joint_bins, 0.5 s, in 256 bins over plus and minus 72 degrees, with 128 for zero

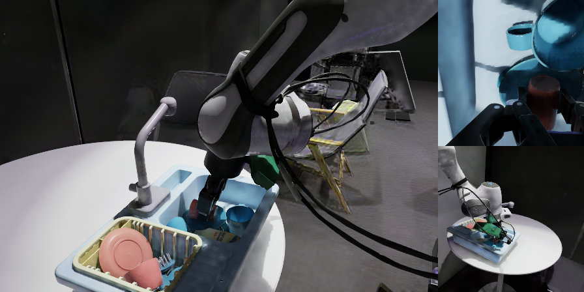R joints 15 28 -16 -120 37 163 -40, 641 -32 66, 29 5 -96, -16 99 0, 36. Camera 344 479 497, 42 -80 -43, -89 -46 0

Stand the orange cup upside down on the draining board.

128 128 122 145 122 84 157 1
